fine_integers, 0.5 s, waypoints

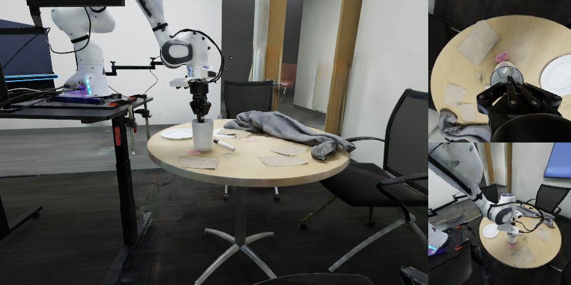R 521 -191 114, 4 -6 -100, -61 79 -7, 2. Camera 618 -1175 332, -4 95 -29, 100 4 0
52103,-19094,11424,-10041,29584,-1133,243

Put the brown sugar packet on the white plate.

52753,-19092,10345,-10080,29500,-1206,1060
